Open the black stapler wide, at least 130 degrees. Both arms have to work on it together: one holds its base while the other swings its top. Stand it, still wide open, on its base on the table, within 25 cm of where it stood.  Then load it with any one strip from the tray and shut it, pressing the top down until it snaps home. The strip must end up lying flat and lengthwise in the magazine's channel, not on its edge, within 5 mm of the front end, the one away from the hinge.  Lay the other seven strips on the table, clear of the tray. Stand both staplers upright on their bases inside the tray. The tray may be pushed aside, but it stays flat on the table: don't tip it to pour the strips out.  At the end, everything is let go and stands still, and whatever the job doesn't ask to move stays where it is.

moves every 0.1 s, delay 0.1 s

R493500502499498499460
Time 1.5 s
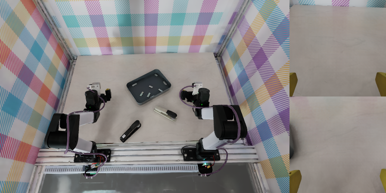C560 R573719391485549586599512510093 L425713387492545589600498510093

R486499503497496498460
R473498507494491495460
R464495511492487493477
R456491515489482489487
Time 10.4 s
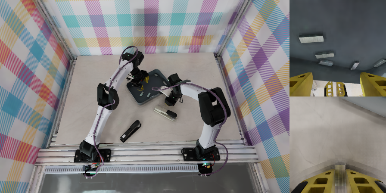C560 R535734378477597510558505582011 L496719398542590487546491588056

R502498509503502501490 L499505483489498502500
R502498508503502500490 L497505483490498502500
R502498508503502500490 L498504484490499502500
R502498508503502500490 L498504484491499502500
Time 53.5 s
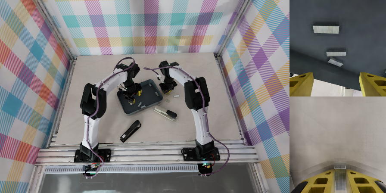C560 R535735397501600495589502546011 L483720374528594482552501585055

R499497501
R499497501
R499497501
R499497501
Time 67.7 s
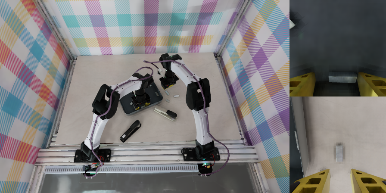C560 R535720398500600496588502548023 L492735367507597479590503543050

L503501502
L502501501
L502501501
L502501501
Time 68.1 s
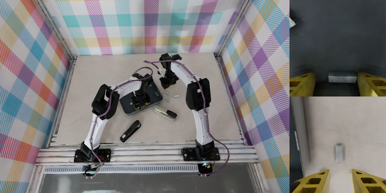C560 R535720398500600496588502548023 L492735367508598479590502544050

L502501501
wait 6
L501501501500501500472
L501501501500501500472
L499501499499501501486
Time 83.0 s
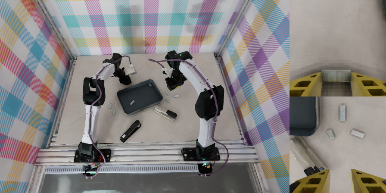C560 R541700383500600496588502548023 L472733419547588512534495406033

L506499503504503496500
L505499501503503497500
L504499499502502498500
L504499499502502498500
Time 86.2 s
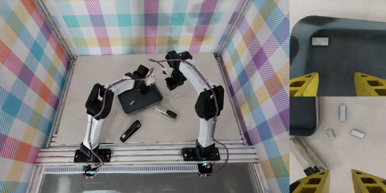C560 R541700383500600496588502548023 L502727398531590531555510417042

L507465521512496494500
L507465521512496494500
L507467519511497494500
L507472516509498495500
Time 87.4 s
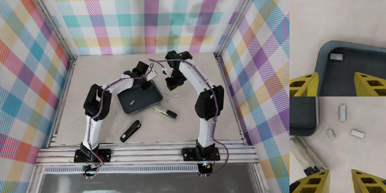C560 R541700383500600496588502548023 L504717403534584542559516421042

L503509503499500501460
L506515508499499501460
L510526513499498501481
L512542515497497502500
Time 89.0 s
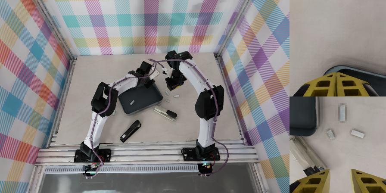C560 R541700383500600496588502548023 L509724412534582546562517424000

L500536494495501503500
L499535494496501503500
L499535493495501503500
L498534493495501503500
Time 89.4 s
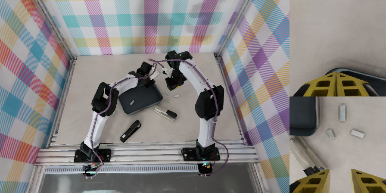C560 R541700383500600496588502548023 L509725412535581547562517424000

L498535492494501504500
L498536491494501504500
L498532491495501504500
L498522493496500503500
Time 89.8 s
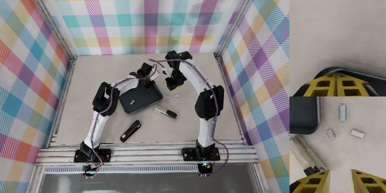C560 R541700383500600496588502548023 L509729412534583545562516423000

L499509496
L498507496
L498507496
L498507497
L498506496
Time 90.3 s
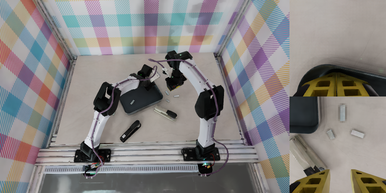C560 R541700383500600496588502548023 L509732411533583544562516423000

L498506496
L498506496
L498506496
L498506497
L498506497
L498506497
L498506497
L498506497
L498505497
L498505497
L498505497
L499505497
L498505497
L499505497
L499505497
L499504498
L499504498
L499504498
L499504498
L499504498
L499504498
L499504498
L499504498
L499504498
L499504498
R502500495502500501500 L496504496
R504500489504500502500 L494503493
R507497481511500505500 L491503490
R508485479521500508500 L487503487
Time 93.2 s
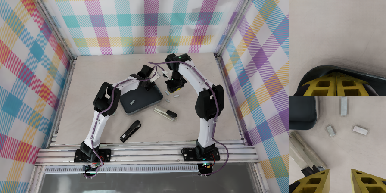C560 R543706378502600491588502548023 L509732411534582546562517424000

R507476481529500511500 L485503486497500502500
R505475486532500513500 L484503484496500503500
R502481493529500512500 L485501487496500503500
R501485496525500511500 L486502488495500504500
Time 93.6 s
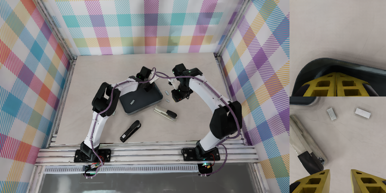C560 R548703366495600509588500548023 L509732410535581548563518424000

R498486502521500509500 L487497489495500504500
R498486503518500507500 L487493489495500504500
R496485507514500506500 L487485490495500504500
R496485509511500505500 L488478490495500504500
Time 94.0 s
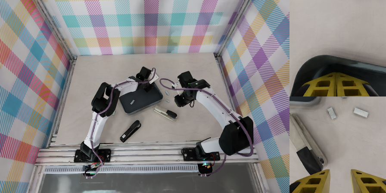C560 R549703362490597522588498548023 L508732410535581547563518424000

R495486510509500504500 L488468491493490501500
R496487508508500504500 L488460492491480499500
R496487507508500503500 L490456493489464495500
R496487507508500503500 L492452494489451492500
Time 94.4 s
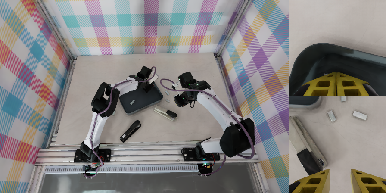C560 R549702362489596524588498548023 L506732407528586542570511429000

R497489506507500503500 L494452498491442489500
R497493504504500502500 L496452504493436487500
R498497502 L494458505494434486500
L491462503494433487500
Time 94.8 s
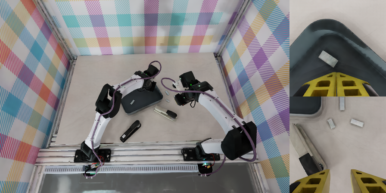C560 R549699364487594530588497548023 L505728403508593535598499479000

L489464500495439489500
L490465498497446490500
L491465497499458492500
L492466497501467493500
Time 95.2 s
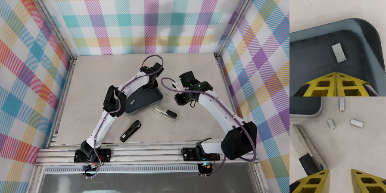C560 R548699364487594530588497547023 L503728401496597525594495533000

L495466502504478495500
L498465506507487495500
L501465510508493495500
L502465512509496495500
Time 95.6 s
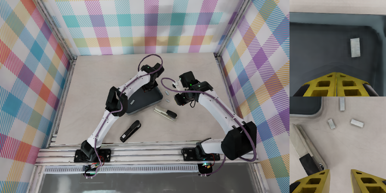C560 R548699364487594530588497548023 L501728399493598520588497548000

L502465513510498496500
L503464514510499495500
L504466514510499495500
L504468512509500495500
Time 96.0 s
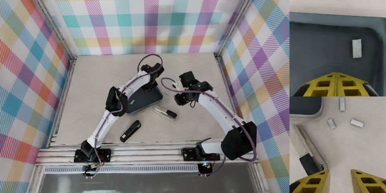C560 R548699364487594530588497548023 L500727399492597521587496550000

L503471510507500496500
L503476507506500496500
L502484506504500497500
L499494502
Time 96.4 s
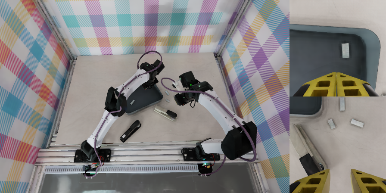C560 R548699364487594530588497548023 L501720401495596528586490550000

L499504499
L499508498
L500508498
L499508499
L499508499
L499508499
L500507498
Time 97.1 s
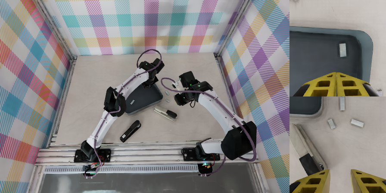C560 R548699364487594530588497548023 L501718401496596529586489550000

L501506499
L501505500
L500504500
L501504500
L501507505501500499521
L502510510502500497521
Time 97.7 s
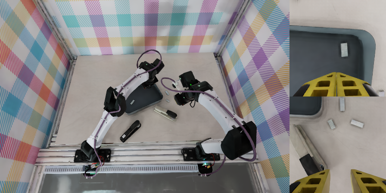C560 R548699364487594530588497548023 L501718401496596528586489550003

L503518515503499494515
L504520519505499492500
L504518520506499491500
L506509521507500491500
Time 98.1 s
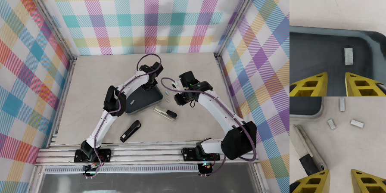C560 R548699364487594530588497548023 L499731403495596527585490551021

L510497520507501491500
L511491518507501492500
L509490513505501494500
L506491509503501495500
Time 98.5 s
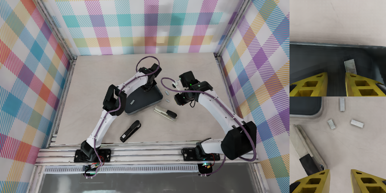C560 R548699364487594530588497548023 L501732406499595531585484551021

L504492507502501496500
L504492506502501496500
L504494507502501496500
L503497508502501496500
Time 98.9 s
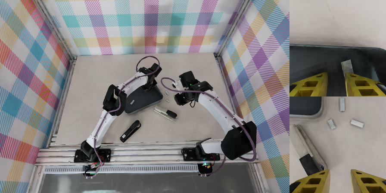C560 R548699364487594530588497548023 L501732407500595532585483550021

L502499508502500497500
L502502507
L502505505
L502507505
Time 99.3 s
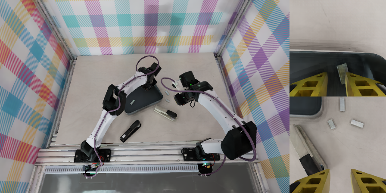C560 R548699364487594530588497548023 L502732408502594533584481550021

L501507504
L501508503
L500508502
L500508502
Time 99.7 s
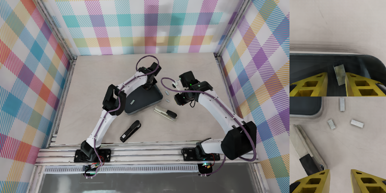C560 R548699364487594530588497548023 L502732409502594534584480550021

L500508502
L500508502
L500508501
L500507501
L501505500
L500504499
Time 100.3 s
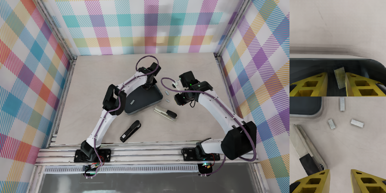C560 R548699364487594530588497548023 L502733409503594534584479550021

L500504499
L500504499
L500504499
L500504498
L500503499
L500503499
L500503499
L500503498
L499503498
L499503498
L499503498
L499497496
L499491493
L499480489
L499469485
L498461483
L497453481
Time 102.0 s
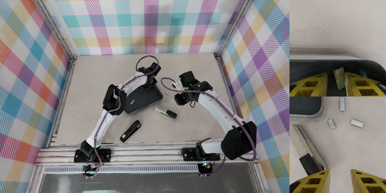C560 R548699364487594530588497548023 L502733410503594534584479550021

L497450480
L499448482
L501448487503500498500
L503448492504499496500
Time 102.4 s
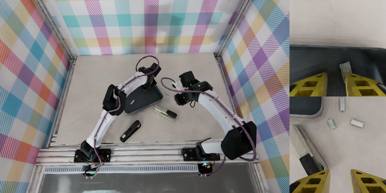C560 R548699364487594530588497548023 L500732405499596529585486550021

L504448496506499495500
L505448498507499495500
L505448500508499495500
L505447500508499495500
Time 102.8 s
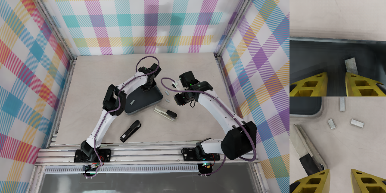C560 R548699364487594530588497548023 L500732404499596527585487550021

L505450501508499495500
L504458502507499496500
L502472503505499497500
L499487503503499499500
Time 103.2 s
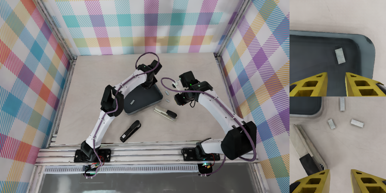C560 R548699364487594530588497548023 L502721404503595532585480550021

L497500502
L497504501
L497504501
L497504500
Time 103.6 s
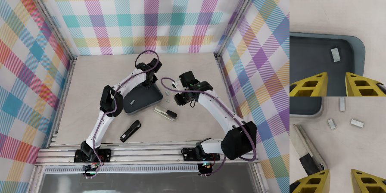C560 R548699364487594530588497548023 L502718404504594534584478550021

L498504500
L498505500
L498504500
L498504499
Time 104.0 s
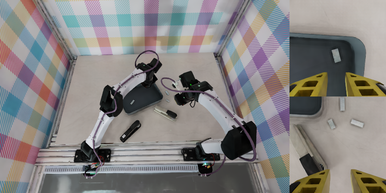C560 R548699364487594530588497548023 L502718404504594534584479550021

L499503499
L499503499
hold
hold
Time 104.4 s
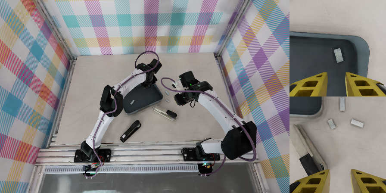C560 R548699364487594530588497548023 L501720404503594533584480550021

hold
L501498501
L501498501
L502502505498497498500
L502506508496493496500
L504515511493488493500
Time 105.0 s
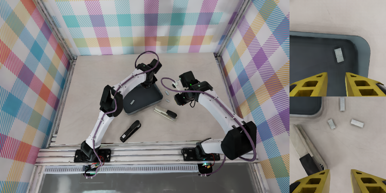C560 R548699364487594530588497548023 L502718404503594534584479551021

L502534510488484493500
L498549504485486495500
L497553499485489497500
L498543494488494499500
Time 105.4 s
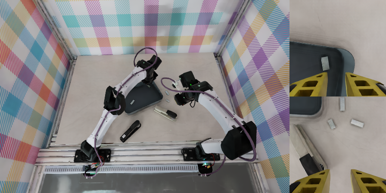C560 R548699364487594530588497548023 L503721410506594532575474561021

L502531497492497498500
L503522498494498498500
L503520498495499498500
L502520498495499499500
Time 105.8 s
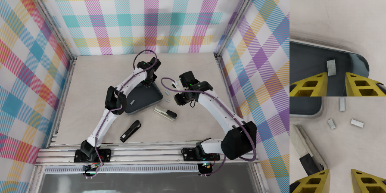C560 R548699364487594530588497548023 L502725409506596528573477565021

L501521497495499500500
L500524498495499500500
L501526499495499500500
L501526500495499500500
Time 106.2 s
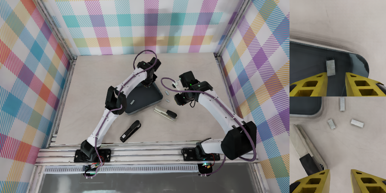C560 R548699364487594530588497548023 L502726409506596528572477565021

L501523501496499499500
L501520502497500499500
L500518502
L500518501
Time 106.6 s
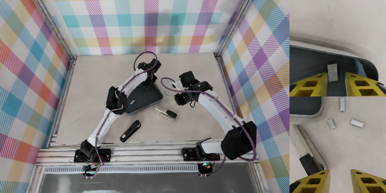C560 R548699364487594530588497548023 L502730409505596526572478566021

L500518500
L501518500
L501518500
L501517500
L501517500
L501516501
L501510501
L501503502
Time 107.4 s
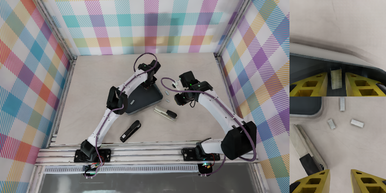C560 R548699364487594530588497548023 L502733409505597523572480566021

L501503502
L501503502
L501503502
L501503502
L501503502
L501503502
L501503502
L501503502
L501503502
L501502502500500499486
L501501502500500499486
L501500501500500499494
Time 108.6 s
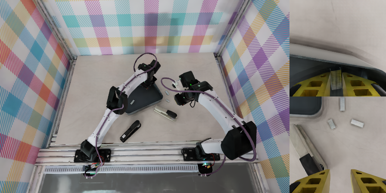C560 R548699364487594530588497548023 L502733409506597523572480567012

hold
hold
hold
L500492498502500499490
L500485496503500498490
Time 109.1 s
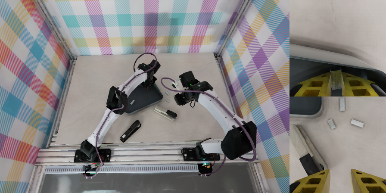C560 R548699364487594530588497548023 L502733409506597523572480567011

L500472493508500495490
L500459490512500492490
L497437489515501491490
L498416495518502489490
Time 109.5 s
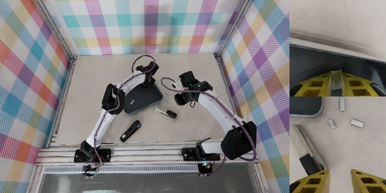C560 R548699364487594530588497548023 L499733405507597525571478566011

L477418513519505490490
L452432522517509494490
L428455527513511499490
L416472530510513502490
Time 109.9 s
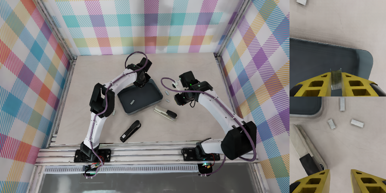C560 R548699364487594530588497548023 L490718406515593535572466561011

L423483526509515504490
L434485522510518503490
L463496515506517503490
L485506510501514502490
